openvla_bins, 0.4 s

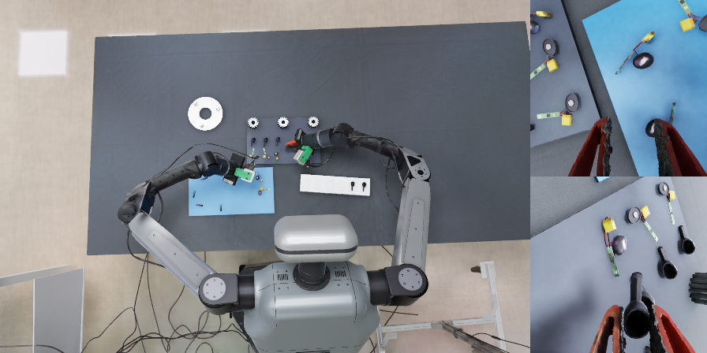R 97 -121 1454, -73 11 67, -62 -51 -59, 13. L -80 -20 1434, 46 9 88, -34 94 8, 24. Camera 1482, 0 -13 -99

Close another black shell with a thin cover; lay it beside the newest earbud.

130 121 134 149 145 104 0 118 131 133 131 100 143 75
